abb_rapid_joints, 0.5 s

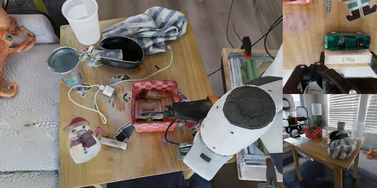R joints -8 -26 51 -149 26 129 -76, 302 279 14, 0 0 -100, -99 -17 0, 75. Camera 452 415 660, 3 -45 -89, -100 -5 -1
MoveAbsJ [-7.9,-26.3,50.8,-148.8,26.4,128.9,-76.5], vmax, fine, tool0;
g_MoveTo 75.1;

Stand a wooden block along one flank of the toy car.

MoveAbsJ [-7.8,-26.5,50.7,-148.7,26.5,128.7,-76.3], vmax, fine, tool0;
g_MoveTo 88.4;
